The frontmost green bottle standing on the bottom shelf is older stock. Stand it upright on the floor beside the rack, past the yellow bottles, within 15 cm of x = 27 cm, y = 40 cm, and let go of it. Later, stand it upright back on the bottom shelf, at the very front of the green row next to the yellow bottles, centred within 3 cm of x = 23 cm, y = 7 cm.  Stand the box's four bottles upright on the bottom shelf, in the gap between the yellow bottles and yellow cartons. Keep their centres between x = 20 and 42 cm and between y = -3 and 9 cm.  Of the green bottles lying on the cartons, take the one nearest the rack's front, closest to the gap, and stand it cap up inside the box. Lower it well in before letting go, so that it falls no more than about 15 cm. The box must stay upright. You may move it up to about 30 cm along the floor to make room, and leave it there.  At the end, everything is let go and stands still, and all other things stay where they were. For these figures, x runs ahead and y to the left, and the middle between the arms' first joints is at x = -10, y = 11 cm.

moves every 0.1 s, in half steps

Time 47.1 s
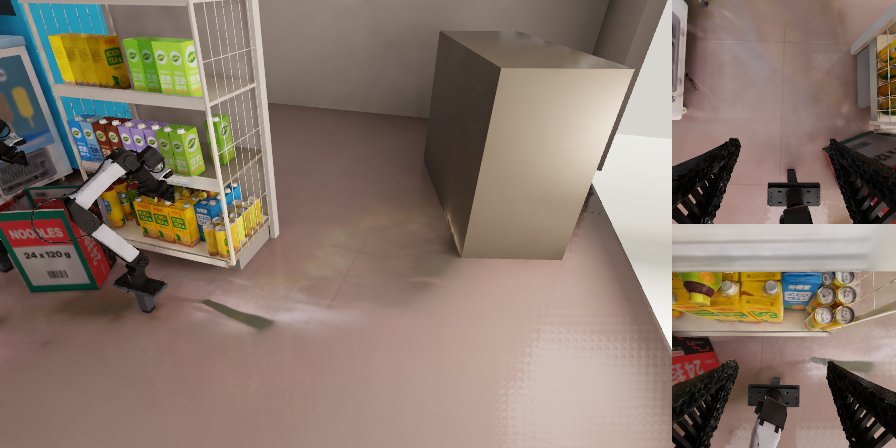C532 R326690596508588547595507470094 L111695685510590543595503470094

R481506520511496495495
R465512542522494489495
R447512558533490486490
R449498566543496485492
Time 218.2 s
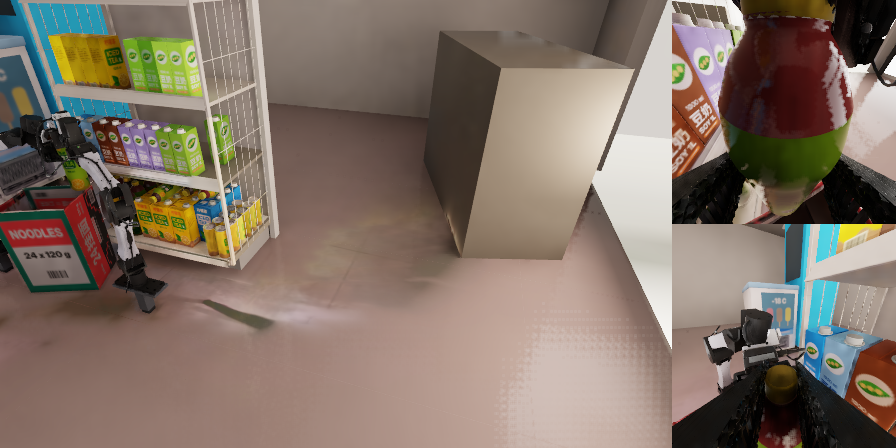C532 R230626617425493566566503575029 L234656617592526471470500405068

R503498491 L498494499
R504498493 L498494499
R505498494 L498494499
R505498494 L498494499
R503498495 L498494499
R503498495 L498494501
R514468490509500508490 L501522502497500509490
R522440483516502518490 L503550503496500520490
R526422477520502523490 L506566505496500526490
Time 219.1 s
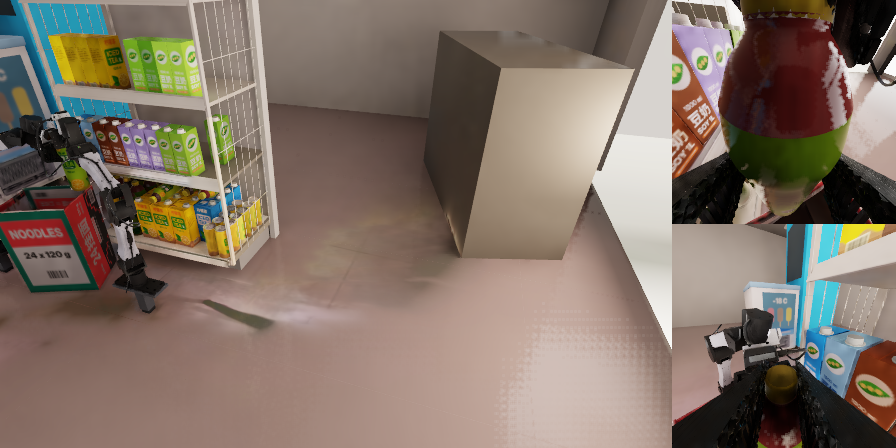C532 R230626616425493565565502576029 L234656617592526470470500405068

R535400470526502530490 L506586505494498533527
R546380465532502536490 L506606505492498542527
R541392471527502534490 L480592517493496538524
R533394479524504537490 L463602528496494541500
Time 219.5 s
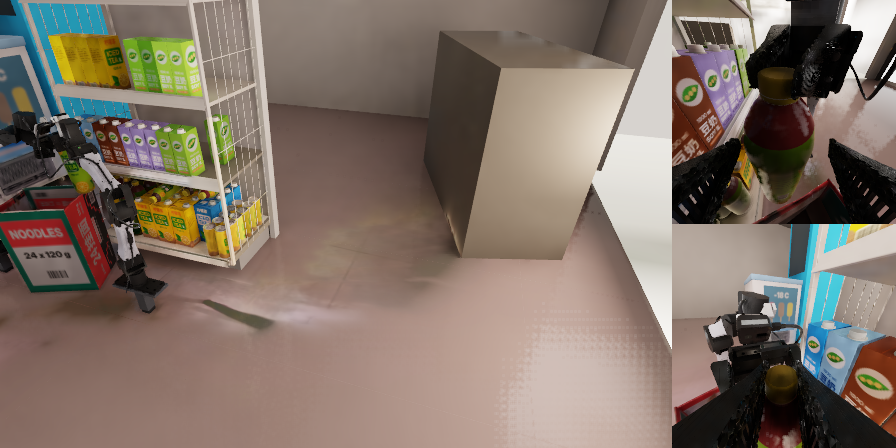C532 R231630615424498564564498576029 L230648617594518471470502405093

R528392483522502539490 L465620536495492545500
R529386485525504540490 L490644528495494552500
R531378486526504542490 L522666518492496557500
R533370484529504546490 L545686516492498563500
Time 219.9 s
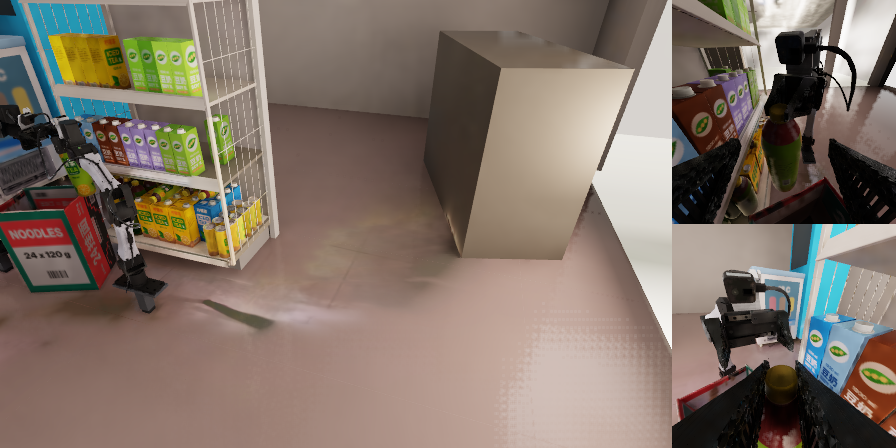C532 R230633615423502564564498577029 L220639619596510473473506404093

R533366484529506547490 L553698517491498567500
R533364484529506547490 L551694516491498567500
R533364484529506547490 L551694516491498567500
R533364486529506547490 L549690516491498566500
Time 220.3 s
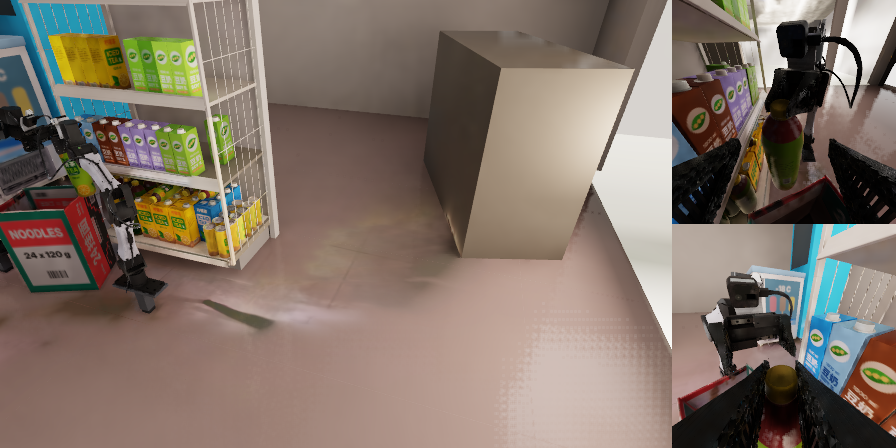C532 R230633615423502564564499577029 L222643619595513473473504404093

R533364484529506547490 L544678514490498564500
R531366484531504545490 L528652510492498557500
R544390493529510539490 L484604522495492544500
R552424501526512532490 L440560531497486532500
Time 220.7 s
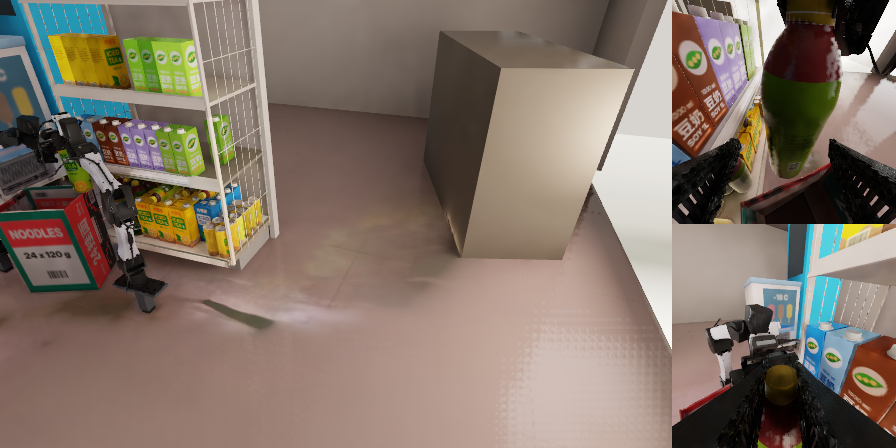C532 R233626613424494565565501576029 L227660622592529473473497404093

R557462510519514521490 L410526540501480523500
R539484517515512516490 L411498525502484514500
R517520528511512509490 L403478524503480510500
R500548535509510508490 L400486529504478511500
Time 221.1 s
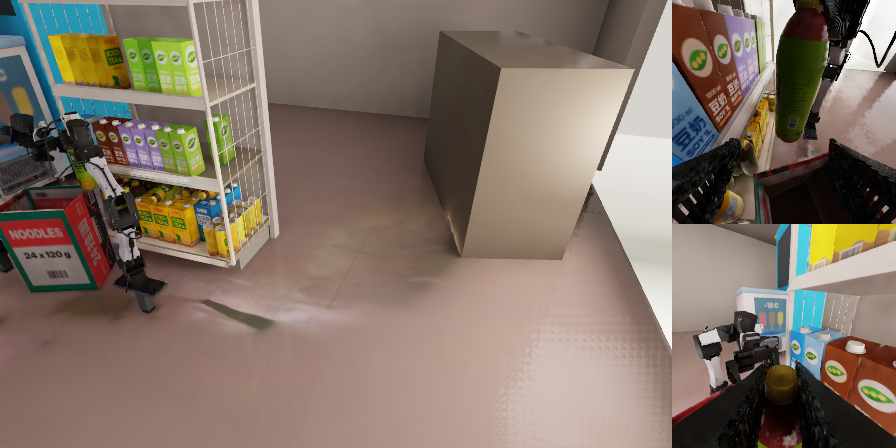C532 R243626613430490571571502571029 L218657627594530481481498402093

R500568542509512508490 L395506541501472518500
R500540535511510509490 L418518532500476519500
R502526533517512514490 L421520529498476521500
R502514527522512518490 L419524529498474521500
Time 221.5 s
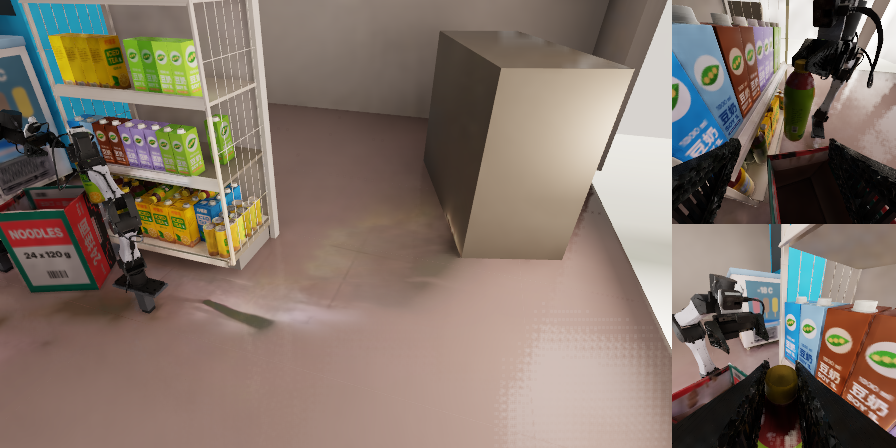C532 R243642618433497574574502567029 L208655633595531492492500400093

R503524524523512520490 L407526539497470524500
R502516520522512518490 L413522531496474522500
R499520525520512517490 L412518527496474520500
R498524528522514518490 L412522527496472520500
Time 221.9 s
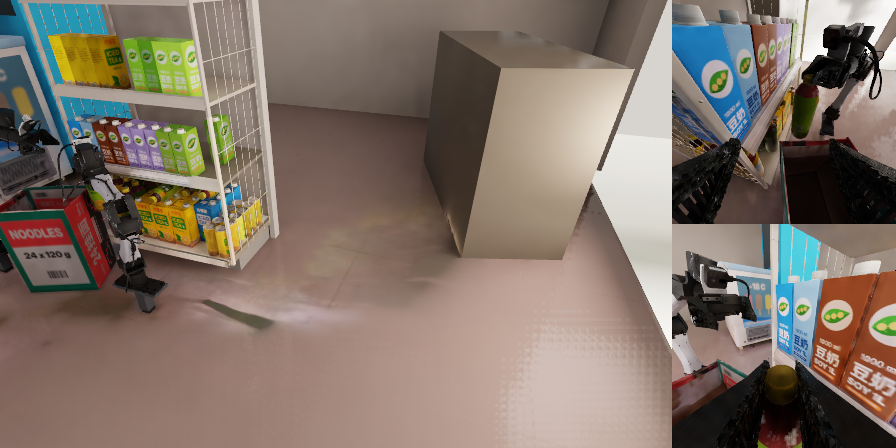C532 R243653621438497578578502562029 L199654639594533504503501400093

R498532528522516518490 L406524533494468521500
R498520521522514518490 L416526526494472521500
R496520520522514516490 L416528526492472521500
R494518523522514518490 L414532526490472522500
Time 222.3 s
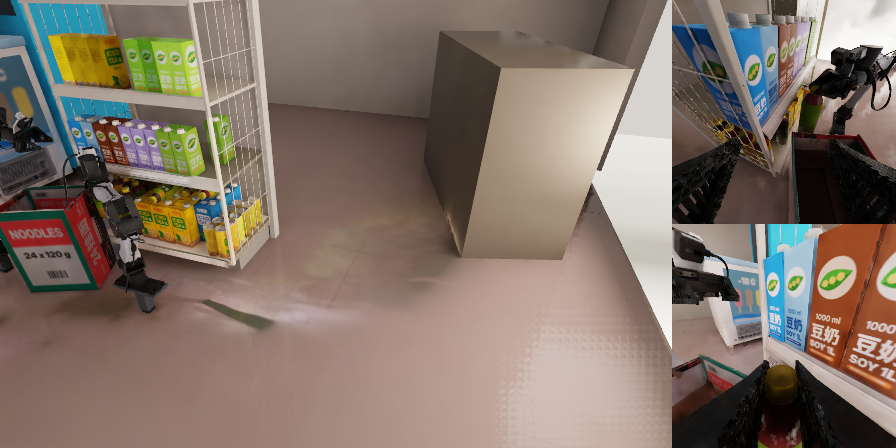C532 R244664625444496583583503556029 L190653645592536516515503401093

R492532528522516518490 L408532533490468522500
R491526526519514515490 L417528521489472520500
R486540529516516512490 L415526518489472518500
R484550530516516510490 L412526521487470519500
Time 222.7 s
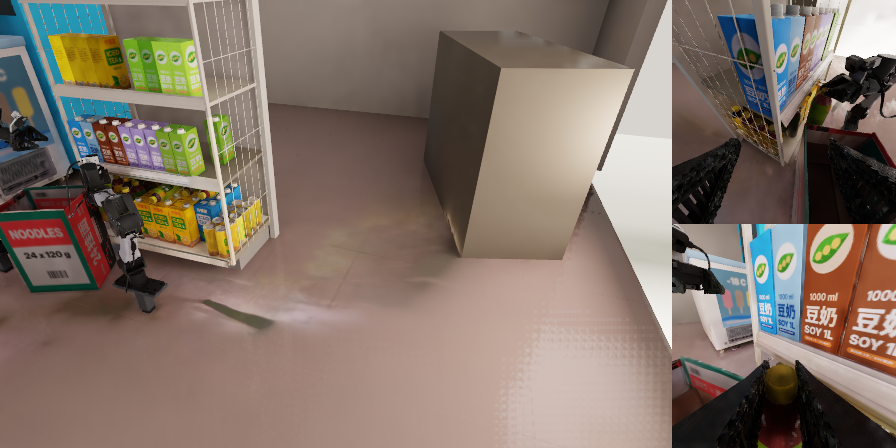C532 R244673629451493587587504549029 L182654650588539526527504404093

R485562532516518510490 L406526527486466517500
R485552526513514509490 L415522516488472514500
R484550530513514509490 L412520513488472514500
R481544535514516510490 L408522514488470514500
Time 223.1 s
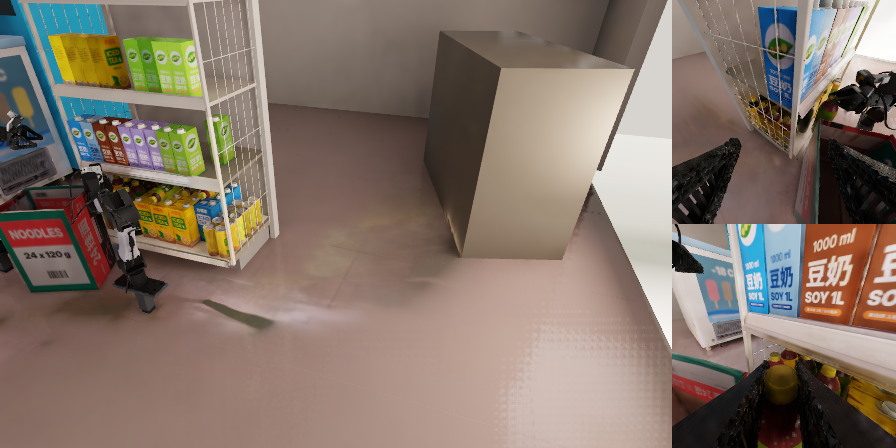C532 R242684634459495591591503541029 L173655656583542537540504408093

R477548541516516512490 L400526520486464515500
R482536529514512510490 L418522506487472512500
R485532532514512510490 L412522506486470510500
R487524540516512510490 L405522510488468510500
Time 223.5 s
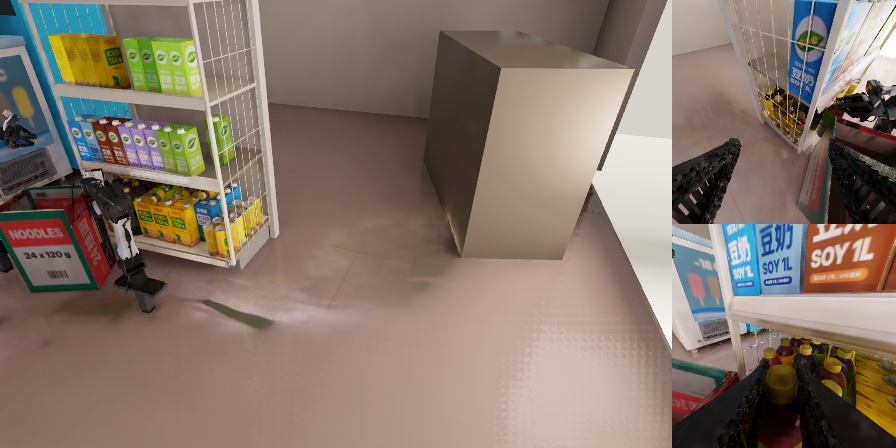C532 R240692640466494594594503534029 L164655661576543548552503415093

R486518544516512510490 L402524514486466510500
R486518557516514510490 L426526498486476510500
R488502564518516511490 L453530483486488510500
R493484571521518514490 L468530478486494510500
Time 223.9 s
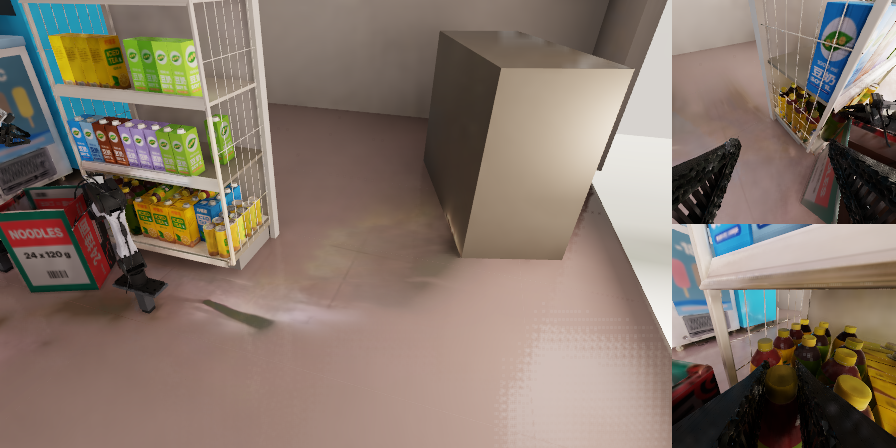C532 R236702648471497596596502529029 L156655665571543555560504420093

R496476568523516514490 L471528480486494509500
R501472544522512512490 L471528480486494509500
R501490523520506511490 L470528478486494509500
R500506508515502508490 L473526479488494508500
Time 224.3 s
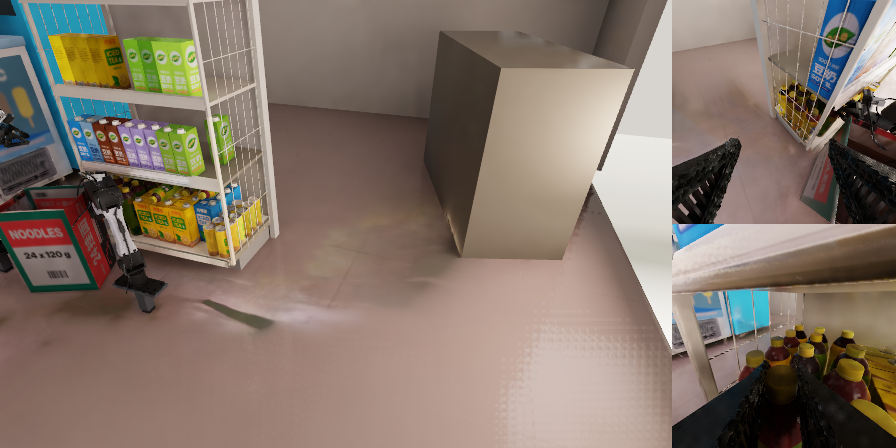C532 R236701655477492597597503523029 L155656664570545555561503421093

R499510504514500506490 L478522484490496507500
R499520502509500503490 L486520490492498507500
R499524502506500500490 L494516495494498506500
R501528502504500499490 L498510501
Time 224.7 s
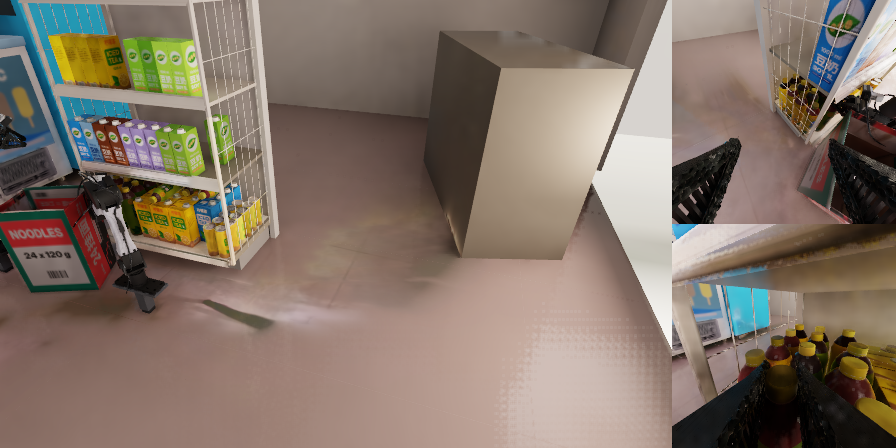C532 R236702656478491597597504523029 L152658662568549555562501422093

R501532502503500497490 L501504502
R501536502501500496490 L504498501
R499540502 L505498503
R499544502498498494490 L505498503
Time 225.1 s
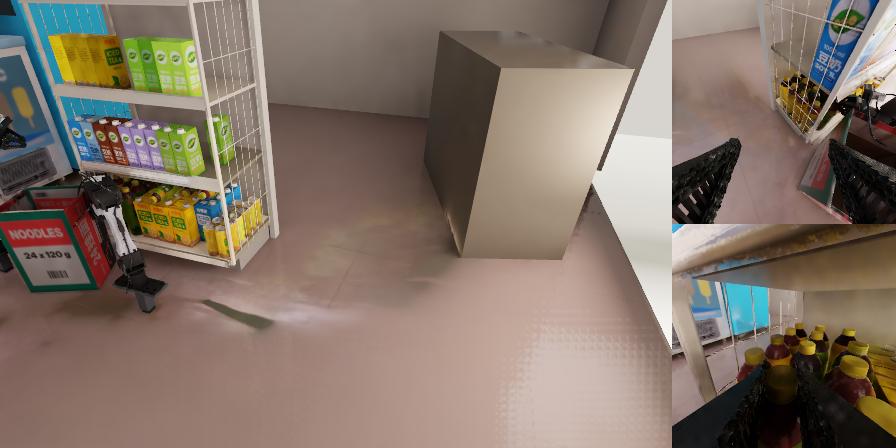C532 R236703656478491597597503523029 L152658662567550555563501422093

R499546502498498492490 L505498503
R499546502498498492490 L504498501
R499546502498498492490 L505498503
R499546502498498492490 L505498503
R499546502498498492490 L504496501
R499546502498498492490 L502496501
R500544500498500494490 L502494499
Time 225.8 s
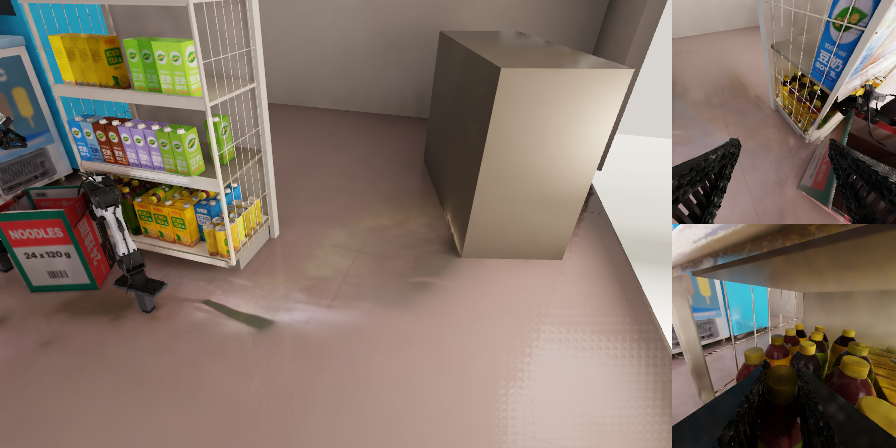C532 R235704656478491597597502522029 L152659662567550555563501422094

R502542499496500495490 L502494499
R501528498 L502494499
R499520498494498495490 L500494500
R498520499494498495490 L500494500
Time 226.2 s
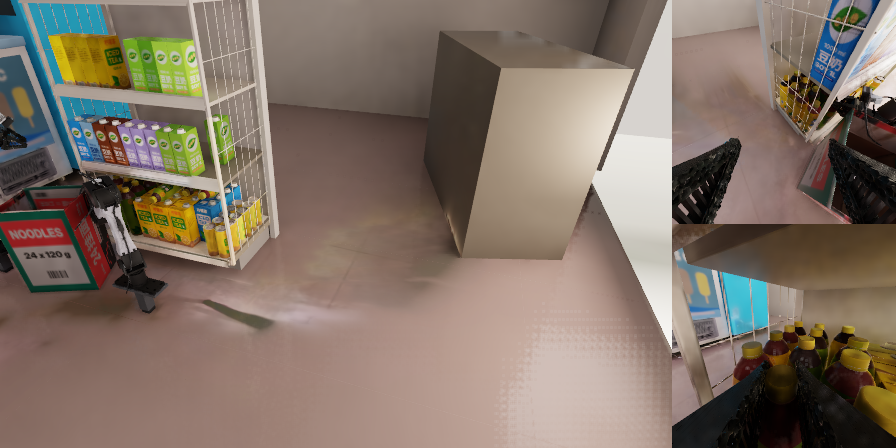C532 R236706656478490597598502522029 L152659662567550555563501422094

R498520499494498494490 L500494500
R498520499494498494490 L500494500
R498520501494498494490 L500494500
R496520501494498494490 L500494500
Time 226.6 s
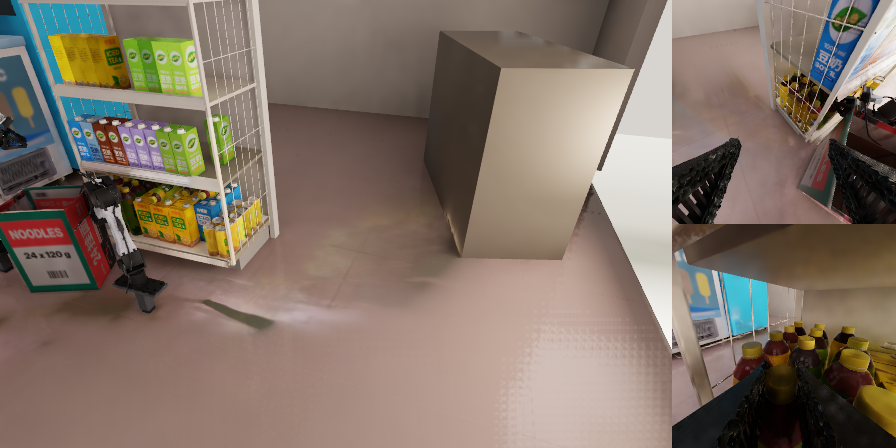C532 R236706656478489597597502522029 L152659662567550555563501422094

R496518501494500494490 L500494500
R498518501494500494490
R498518501494500495490
R498518501494500495490
R498518501494500495490
R498518501494500495490
R498518501494500495490
R498518501494500495490
R498518501494500495490
R498516501494500495490
R498516501494500495490
R499506502494500495490
R497496505494500495490
R497496505494500495521
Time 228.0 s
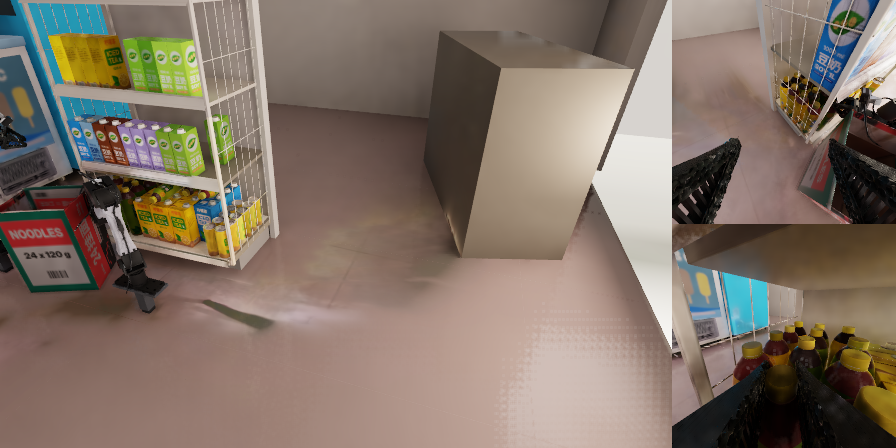C532 R236706656478490597597502522030 L152658662567549555563502422094

R497496503497500497521
R499496502497500497519
R501476502
R505466482506498506500
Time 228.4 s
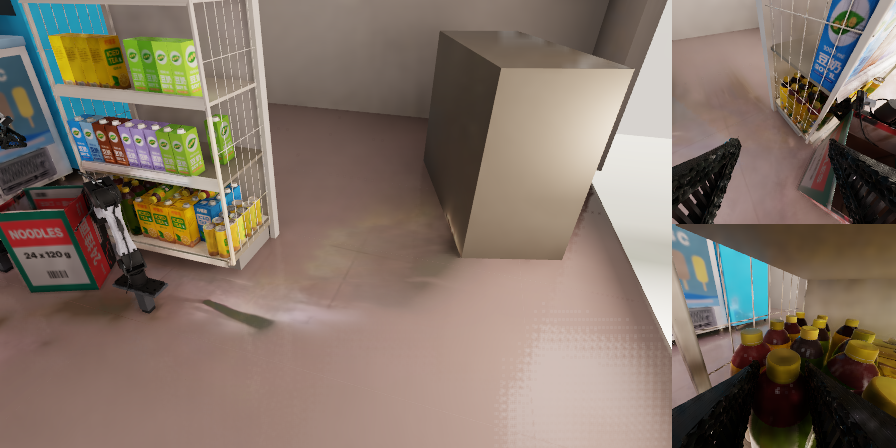C532 R235710657477497597597498523049 L152658662567549555563502422094

R511458461509496508500
R529452439506496506500
R544440426505498509500
R534440441507500510500
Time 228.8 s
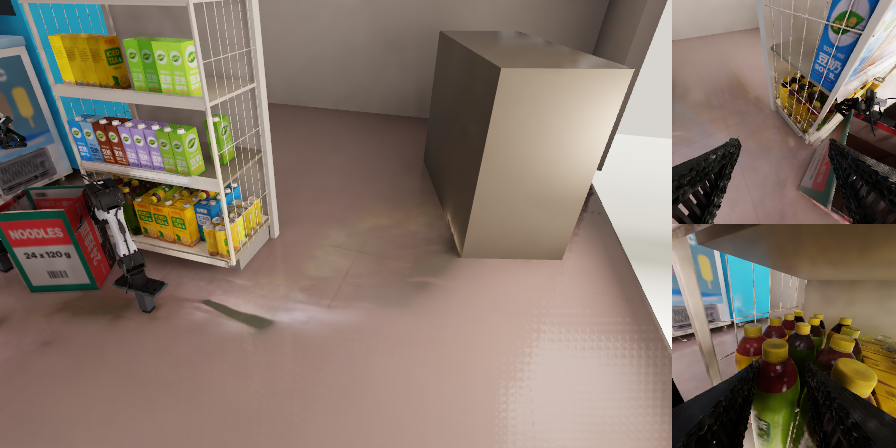C532 R240708649475498597597498525049 L152658662567549555563502422094

R543444449505508509500
R554460452500514506500
R570466447495518504500
R583466449496524507500
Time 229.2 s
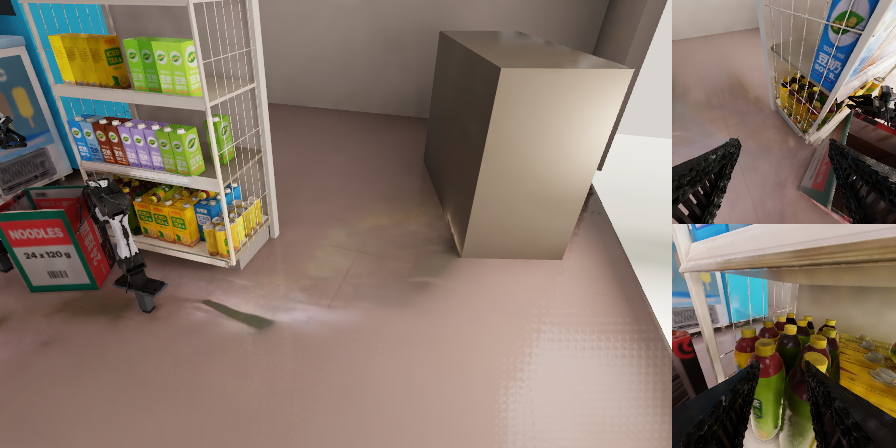C532 R247703641478499597597498522049 L152658662567549555563502422094

R590478453494526506500
R593498457491528505500
R596508458489530504500
R599506461489532504500
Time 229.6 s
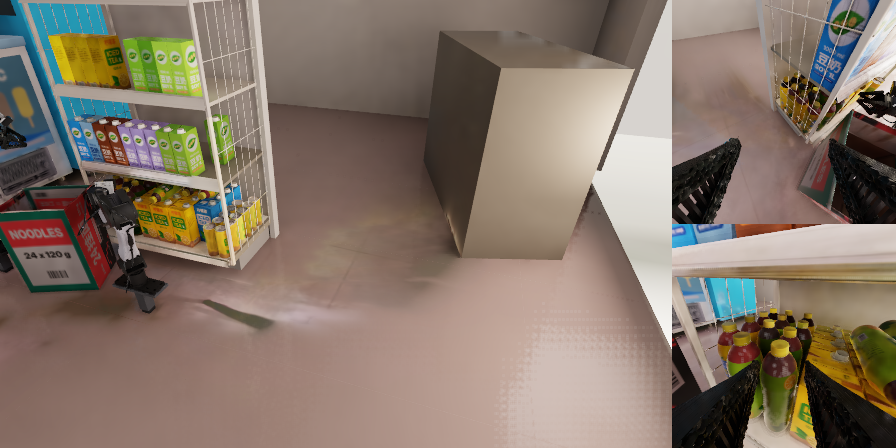C532 R259703634487504599599499513049 L152658662567549555563502422094

R601508463489534504500
R603510462491534505500
R607514461491536505500
R602516464490536503500
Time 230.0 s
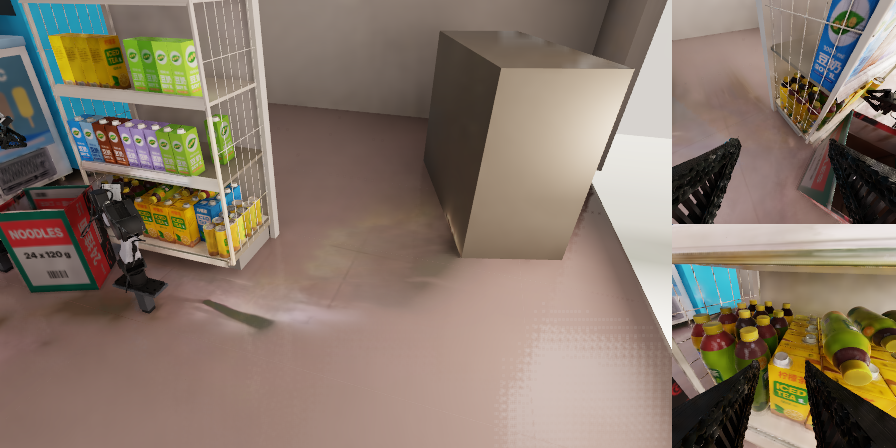C532 R272705629499510599600500501049 L152658662567549555563502422094

R580508473495530504500
R568508477495526504500
R562508477497524503500
R560504477499522502500
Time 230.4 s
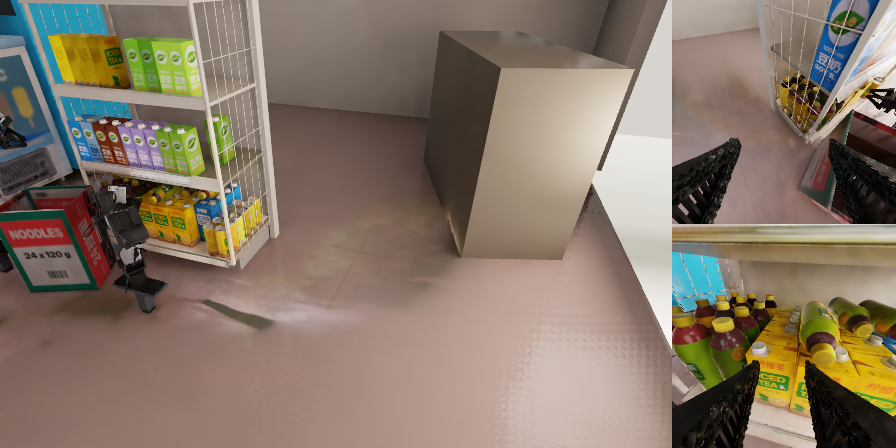C532 R280708625508514599600500492049 L152658662567549555563502422094

R556498479501522504500
R549498483501520504500
R543496485501518504500
R540494486504516505500
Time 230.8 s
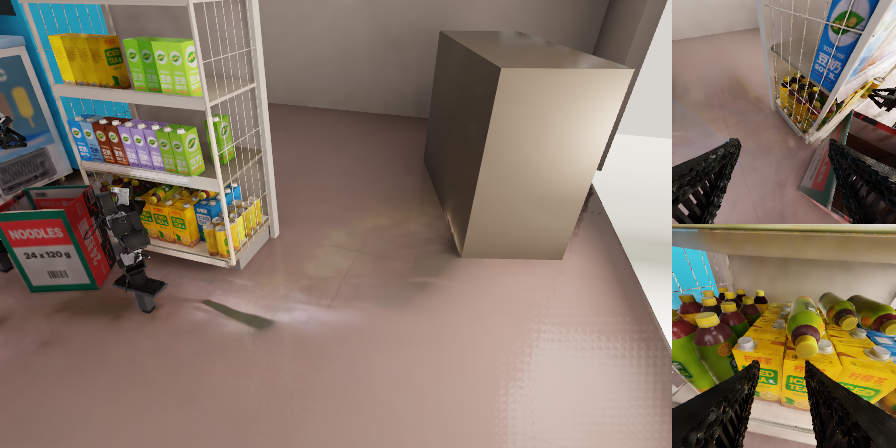C532 R284709623512517598599499488049 L152658662567549555563502422094

R538494486504516505500
R538492486504516505500
R538492486506516505500
R532490490506514505500
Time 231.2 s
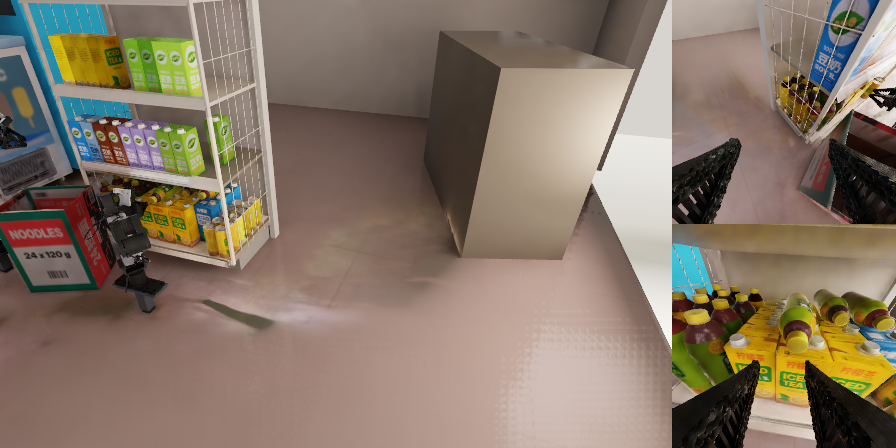C532 R287710622515518597599500485049 L152658662567549555563502422094

R527488492506514505500
R522486495506512505500
R520484496507512504500
R518482497507510504500
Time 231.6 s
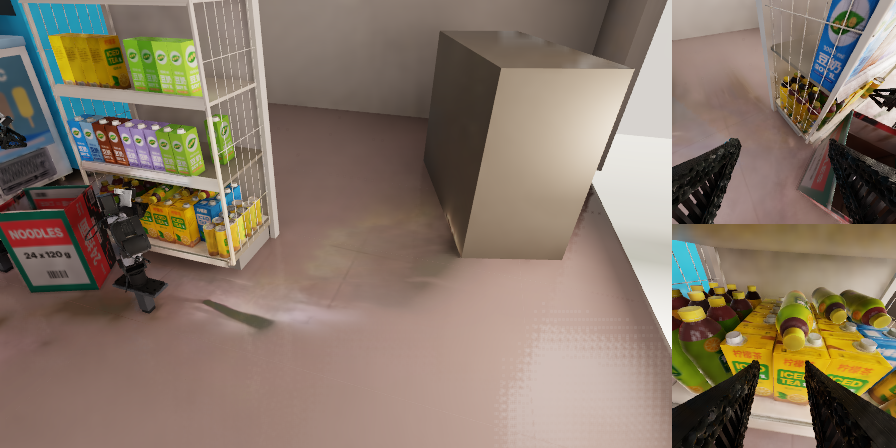C532 R288711622516519597599499484049 L152658662567549555563502422094

R518482497508510506500
R516482497508508506500
R511484496507506504500
R506488498505504503500
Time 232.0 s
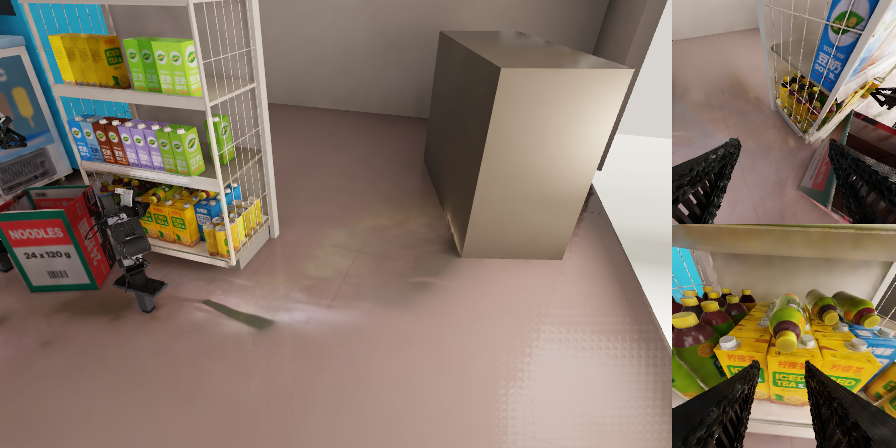C532 R290709621519517597598500480049 L152658662567549555563502422094

R500492500
R496494501
R496494501
R496494501
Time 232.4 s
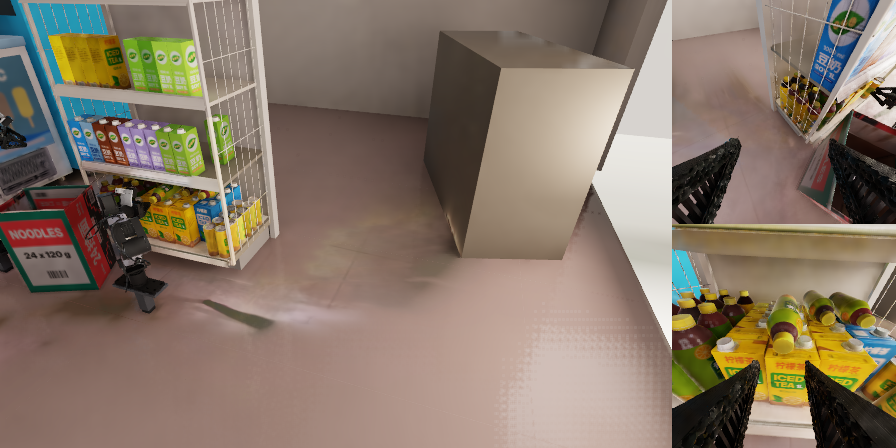C532 R291709621521516596598501479049 L152658662567549555563502422094

R496496501
R496496501
R496498501
hold
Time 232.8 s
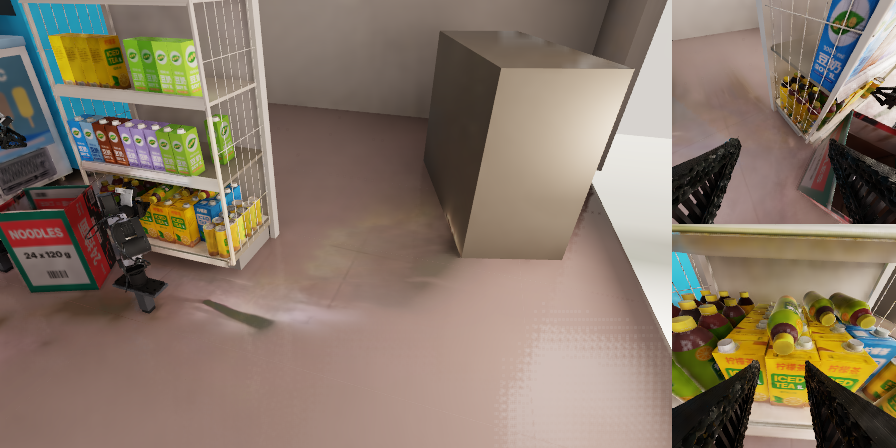C532 R290709621521516597598501479049 L152658662567549555563502422094

hold
R504504520504504499500
R509508535508508498500
R508510533506506498500
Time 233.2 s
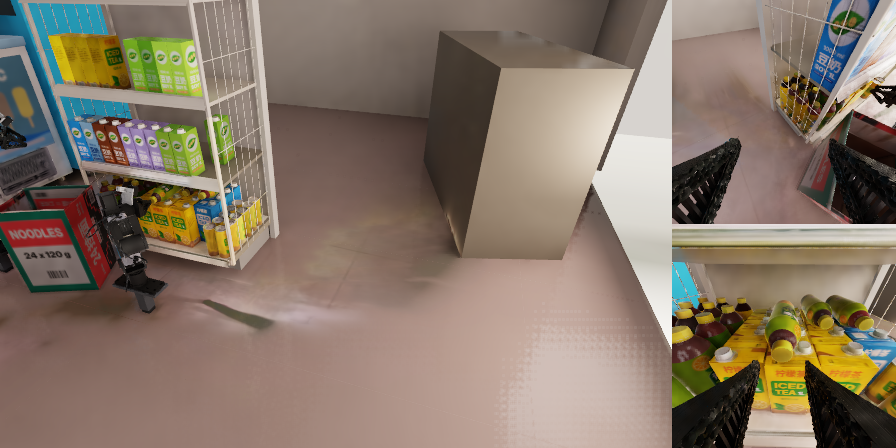C532 R292708624524513596597504475049 L152658662567549555563502422094

R506516534503504495500
R501510531505498496500
R503506530505498496500
R499510525503496495500
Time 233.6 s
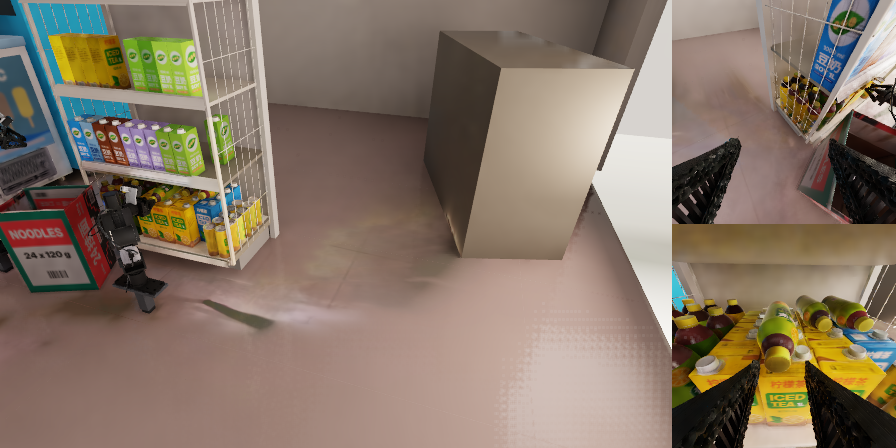C532 R294709628529511595596504471049 L152658662567549555563502422094

R496512522503494495500
R496510520501494496500
R498512521501494496500
R496514522498494494500
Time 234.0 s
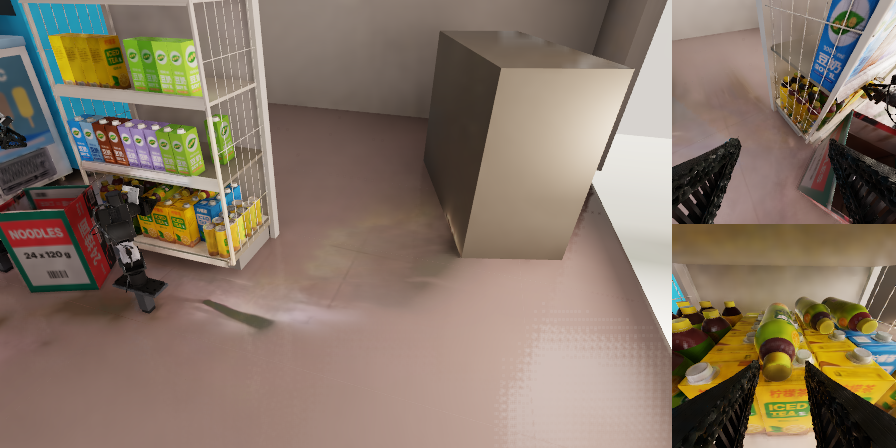C532 R295709631530509595595504470049 L152658662567549555563502422094

R496512520498494494500
R495512516498492494500
R493508511498492494500
R492508507498492494500
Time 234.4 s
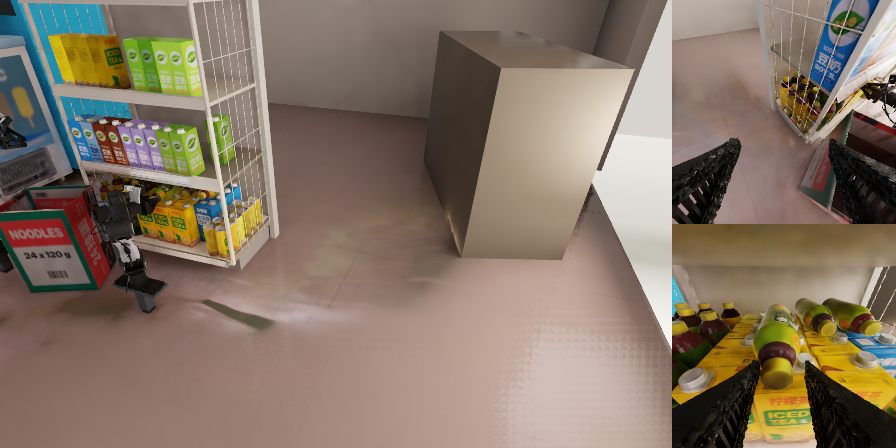C532 R295709633530507595595504470049 L152658662567549555563502422094

R491512505496492495500
R493514504494494495500
R493516504494494494500
R494516502494494495500
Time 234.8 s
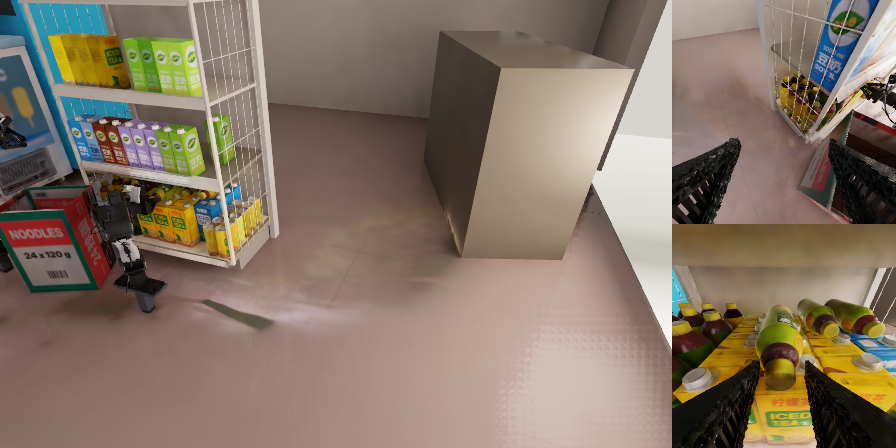C532 R295710634528508596596503471049 L152658662567549555563502422094

R496514501494496495500
R498508501
hold
hold
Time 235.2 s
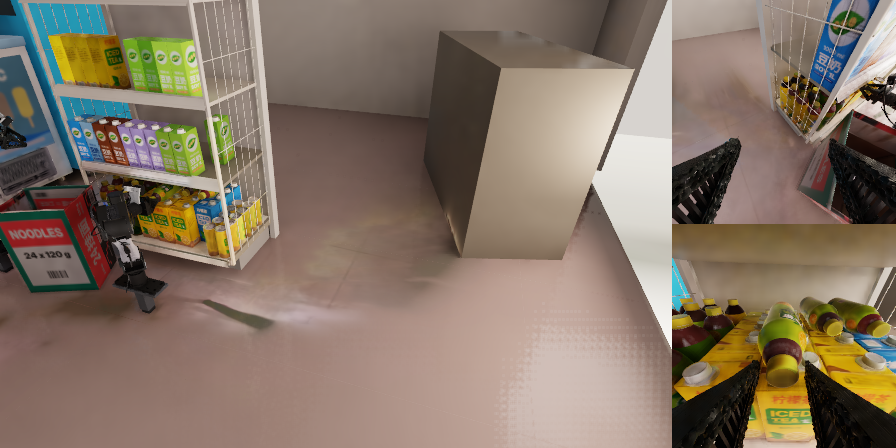C532 R294711634527508596596502473049 L152658662567549555563502422094

hold
R502502499500502500460
R502502499500502500460
R502502499500502500470
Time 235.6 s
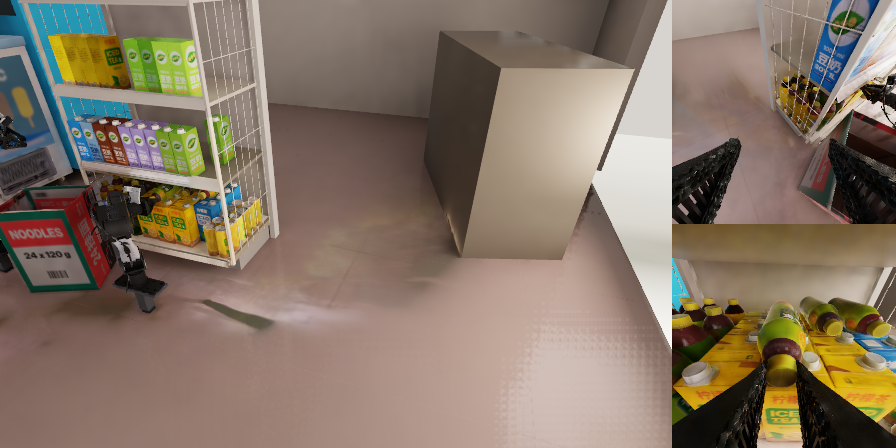C532 R294711634527509596596502473030 L152658662567549555563502422094

R500502500500500500471
R500502500500500500471
R495492491498500501490
R490482482496500501490
R484468467492498502490
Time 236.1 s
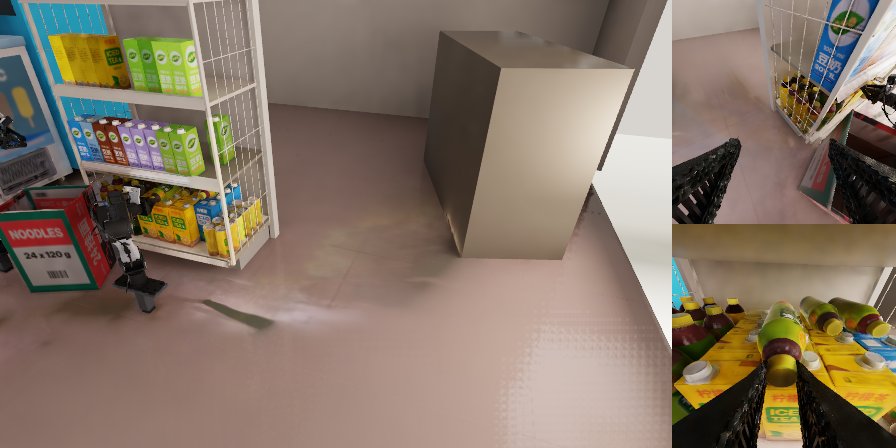C532 R294711633527509596596501473030 L152658662567549555563502422094

R480456456489496504490
R475446447483494505490
R475440441481492508490
R478438436480490510490
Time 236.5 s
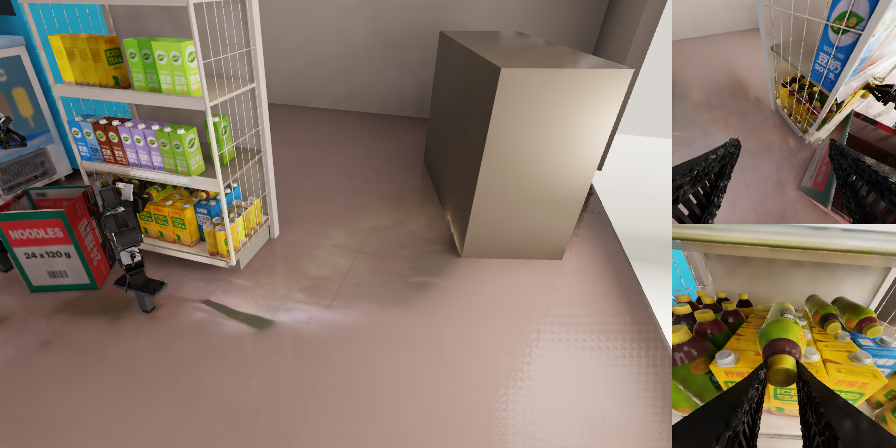C532 R289705626522519596598499478030 L152658662567549555563502422094

R483436432481488512490
R485432429479484513490
R478426429475478514490
R475418424476472516490
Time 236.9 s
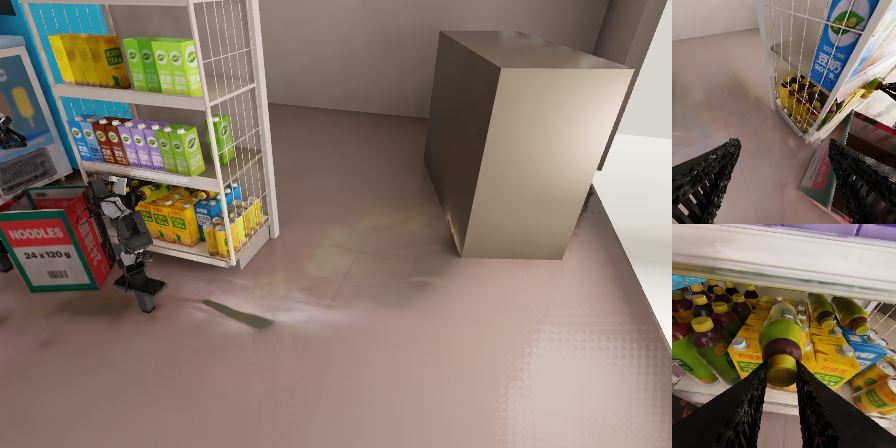C532 R287698617516533593599495485030 L152658662567549555563502422094

R470416421474468518490
R466418418478466517490
R480412420484472515490
R488410426491474513490
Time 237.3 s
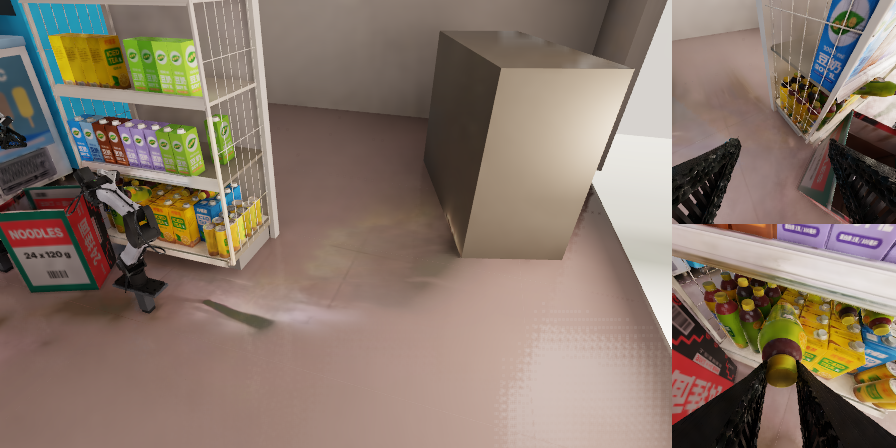C532 R279690605494550587600496508030 L152658662567549555563502422094

R489410430496474514490
R479414439499468517490
R480410448503468518490
R483406465510472518490
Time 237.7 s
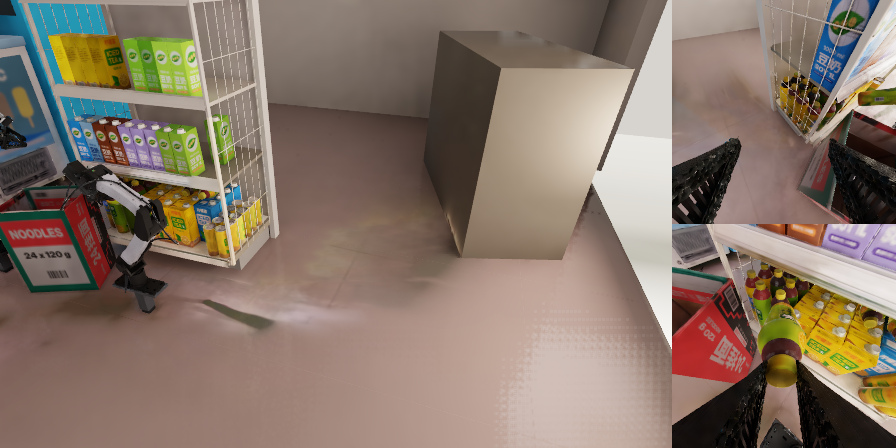C532 R272684593474558577594499533030 L152658662567549555563502422094

R484398476516472518490
R494408494519484521490
R504420505521494521490
R510432512521504521490
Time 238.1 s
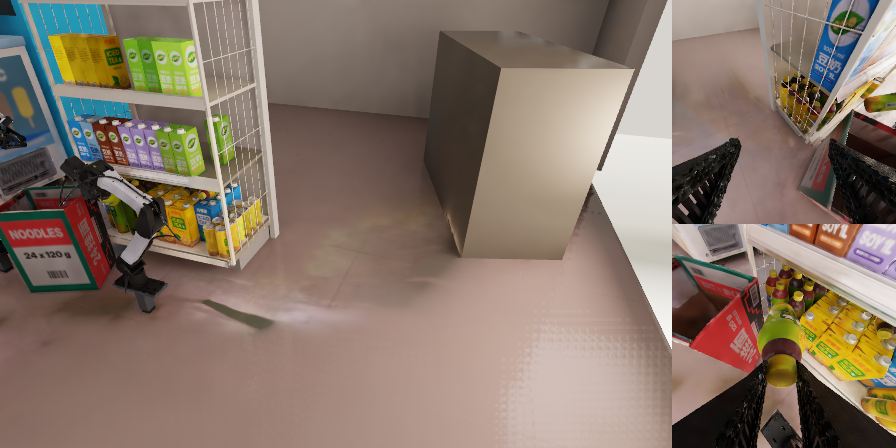C532 R269681589464560571589499546030 L152658662567549555563502422094

R510432514520508523490
R513430515520510523490
R513430515520510525490
R511434515520510523490
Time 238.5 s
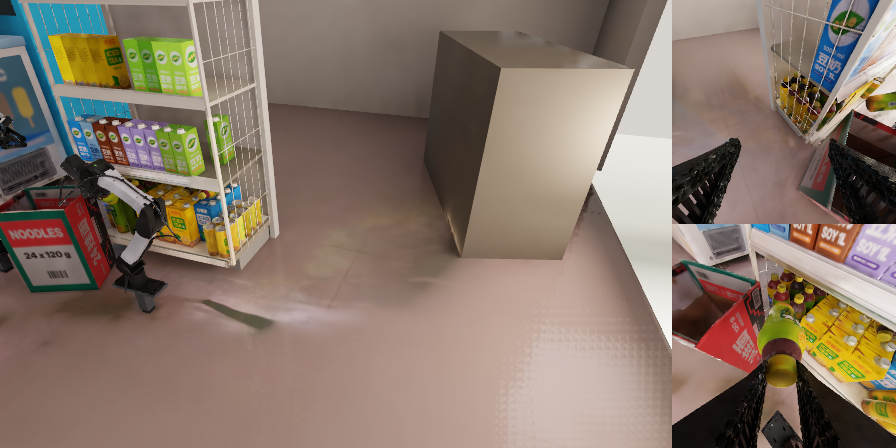C532 R270678589462559572589500546030 L152658662567549555563502422094

R507450517518510517490
R505460515515510514490
R504468513512508513490
R503476510509506510490
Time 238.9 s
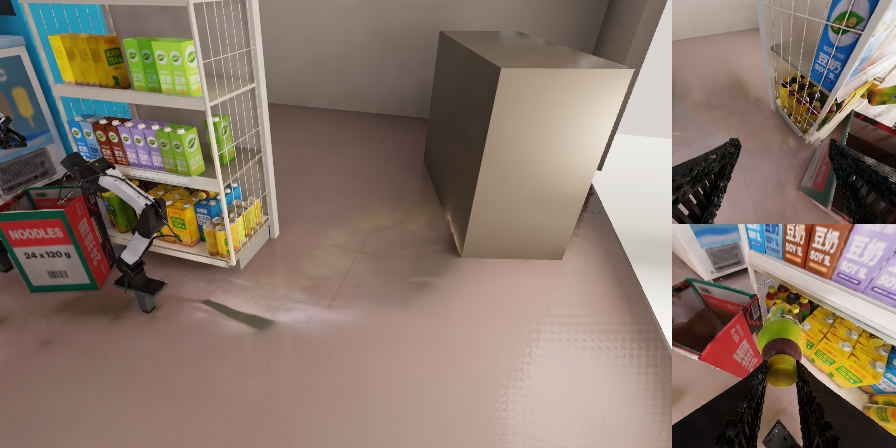C532 R270674591462552576590502543030 L152658662567549555563502422094

R502486506504504507490
R501494502
hold
R498504499
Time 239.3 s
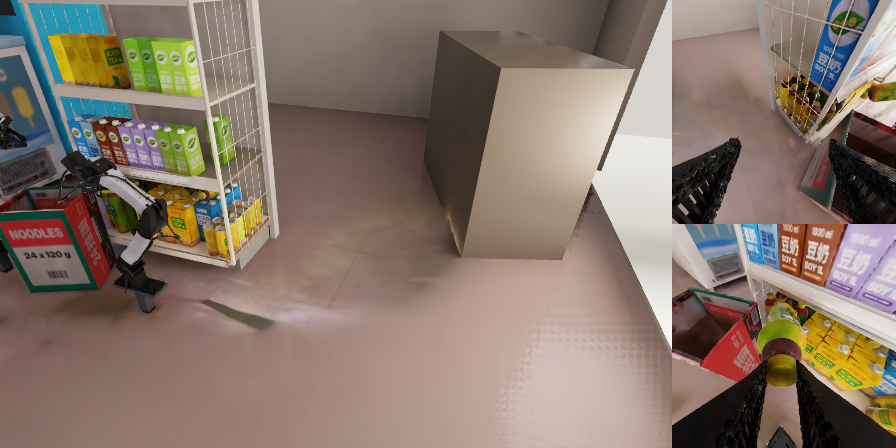C532 R271672591462550578591504542030 L152658662567549555563502422094

R498506499
R498506499
R471474494496488499490
R445444490491476499490
R417412488489462499490
R392414489488452495490
